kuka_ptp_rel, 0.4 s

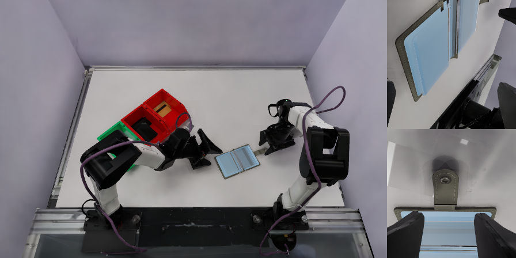R joints -4 99 63 -55 -1 65, 277 -287 42, -2 2 -100, -93 -37 1, 40. L joints -46 105 40 34 20 -79, 234 -69 55, 30 -81 -50, 20 -46 87, 86. Camera -166 12 948, 51 0 -86, 0 -100 0

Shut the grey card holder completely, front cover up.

R: PTP_REL {A1 0.00, A2 0.12, A3 -0.32, A4 0.42, A5 0.00, A6 -0.02}
R: GRIP(40.0)
L: PTP_REL {A1 -0.05, A2 -0.27, A3 -0.21, A4 0.35, A5 0.19, A6 -0.02}
L: GRIP(85.5)
